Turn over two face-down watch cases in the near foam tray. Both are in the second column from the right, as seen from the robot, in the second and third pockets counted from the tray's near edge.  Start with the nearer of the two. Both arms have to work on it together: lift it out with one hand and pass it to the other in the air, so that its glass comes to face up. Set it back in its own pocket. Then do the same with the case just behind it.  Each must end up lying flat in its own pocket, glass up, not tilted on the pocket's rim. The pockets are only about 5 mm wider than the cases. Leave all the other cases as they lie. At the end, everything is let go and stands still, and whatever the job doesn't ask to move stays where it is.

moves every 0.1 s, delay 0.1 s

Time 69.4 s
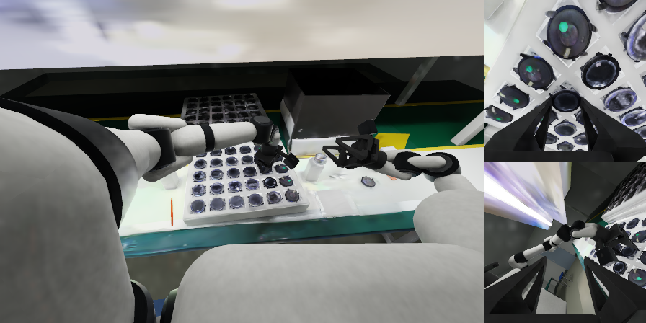C546 R555578345406477524492586550062e604585252 L519629366501600500440500420047e453550310

hold
hold
hold
L500500500500501500514
hold
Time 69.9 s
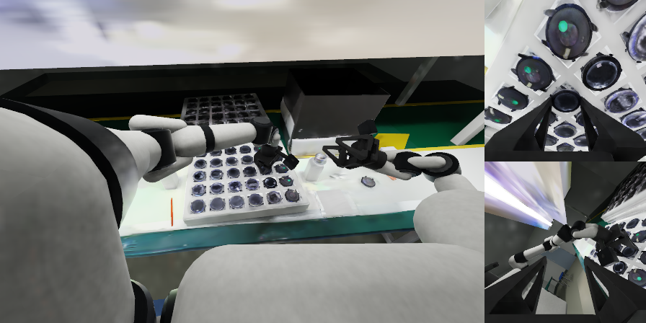C546 R555578345406477524492586550062e604585252 L519630366500600500439500421051e453550310

hold
L500500499499500500496
hold
hold
hold
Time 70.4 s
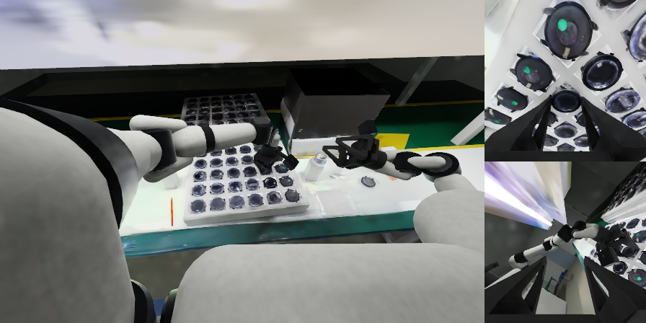C546 R555578345406477524492586550062e604585252 L519630366500600500439500421050e453550310

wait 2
L500495500
L500492500
L499490501501499500510
L500487500500500500510
L499482500500500500506
L497479499
L495469496
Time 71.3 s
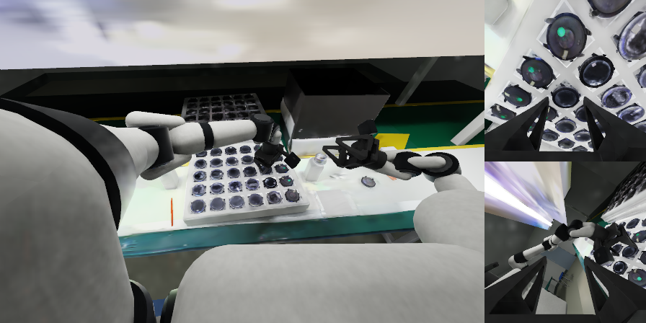C546 R555578345406477524492586550062e604585252 L519625365500600500438500422059e450547310

L492462492
L488461486
L484465482
L482475481
L483483482e483476490
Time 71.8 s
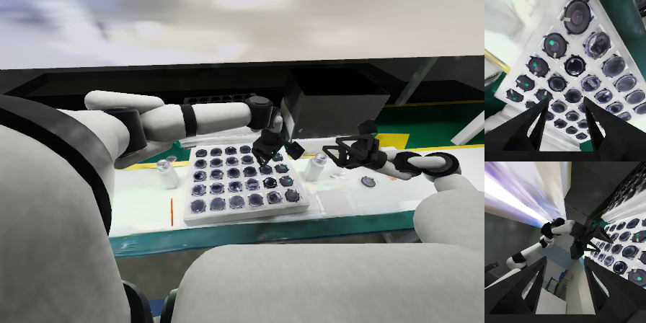C546 R555578345406477524492586550062e604585252 L515608358502600501438502421059e443538307

L489493489e492483494
L495495499
L499496502
L499497502
L499497502
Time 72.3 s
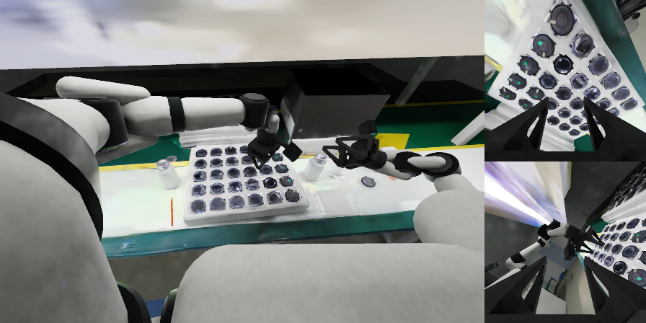C546 R555578345406477524492586550062e604585252 L513607355500600499439499421059e440534305

L499497502
L499497501
L500498501
hold
hold
hold
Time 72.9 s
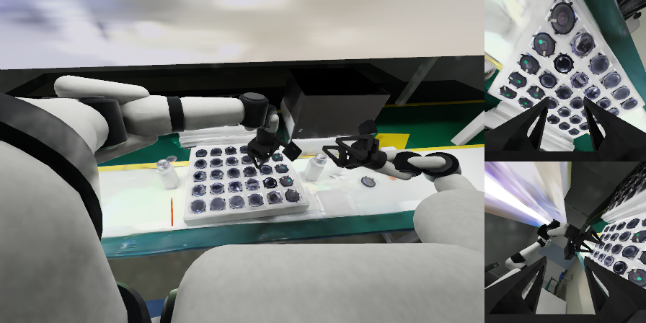C546 R555578345406477524492586550062e604585252 L512607355500600500439500421059e440534305

hold
hold
hold
hold
hold
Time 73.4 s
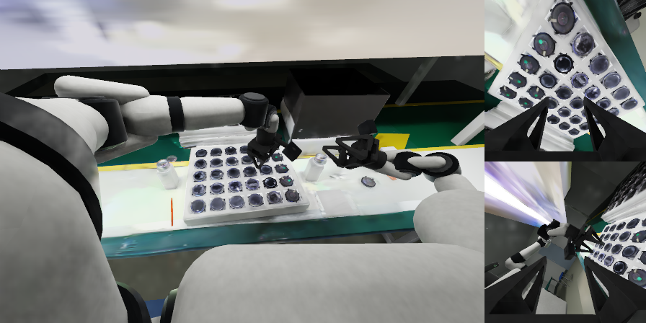C546 R555578345406477524492586550062e604585252 L512607355500600500439500421059e440534305

hold
hold
hold
hold
hold
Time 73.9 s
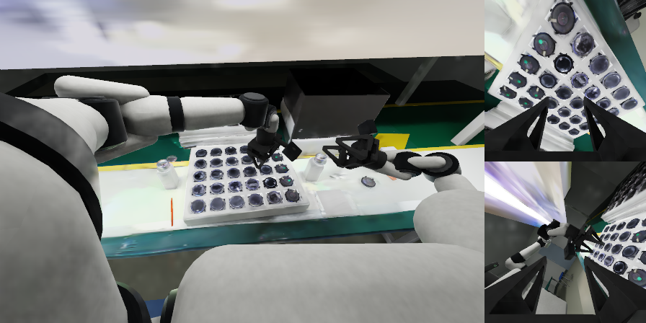C546 R555578345406477524492586550062e604585252 L512607355500600500439500421059e440534305

done
